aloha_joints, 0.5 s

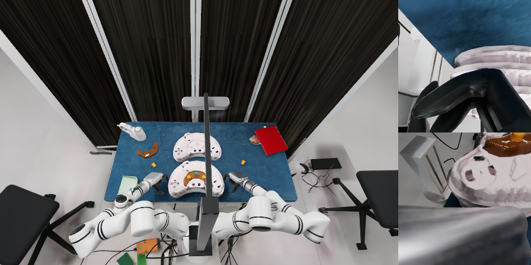R joints -6 -81 42 -111 -38 2 -69, 264 -171 70, -31 62 -72, 92 39 -5, 73, tips -19 82 132, -29 141 144, -35 81 101, -52 80 94, -58 82 63. L joints 15 -79 -48 -112 34 -2 76, 253 208 74, -23 -64 -73, 96 -29 -5, 73, tips 12 78 138, 23 138 149, 29 81 93, 42 77 76, 60 72 74. Camera -174 23 1278, 56 -1 -83, 1 -100 2
[0.264, -1.386, -0.843, -1.951, 0.585, -0.034, 1.335, 0.74, 0.012, 0.078, 0.138, 0.023, 0.138, 0.149, 0.029, 0.081, 0.093, 0.042, 0.077, 0.076, 0.060, 0.072, 0.074, -0.111, -1.406, 0.738, -1.938, -0.669, 0.032, -1.197, 0.72, -0.019, 0.082, 0.132, -0.029, 0.141, 0.144, -0.035, 0.081, 0.101, -0.052, 0.080, 0.094, -0.058, 0.082, 0.063]

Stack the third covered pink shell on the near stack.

[0.255, -1.382, -0.847, -1.942, 0.578, -0.039, 1.329, 0.81, 0.012, 0.078, 0.138, 0.023, 0.137, 0.149, 0.029, 0.081, 0.092, 0.042, 0.077, 0.076, 0.060, 0.072, 0.074, -0.113, -1.411, 0.752, -1.931, -0.671, 0.013, -1.192, 0.78, -0.019, 0.082, 0.132, -0.029, 0.141, 0.144, -0.035, 0.081, 0.101, -0.052, 0.080, 0.094, -0.058, 0.082, 0.063]
